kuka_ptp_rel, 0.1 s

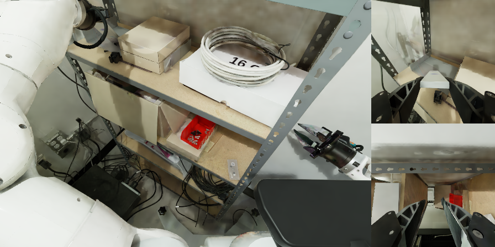R joints -66 10 27 -116 156 15 41, 403 -243 271, 75 67 0, 0 0 -100, 34. L joints 122 42 -123 -60 -125 39 2, 643 459 541, 87 6 -49, 8 -100 1, 46. Camera 21 159 800, 61 1 -79, 1 -100 0

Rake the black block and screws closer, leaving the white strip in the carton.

R: GRIP(35.3)
L: PTP_REL {A1 -1.35, A2 -0.77, A3 0.24, A4 -1.51, A5 -0.16, A6 0.34, A7 0.83}
L: GRIP(2.0)
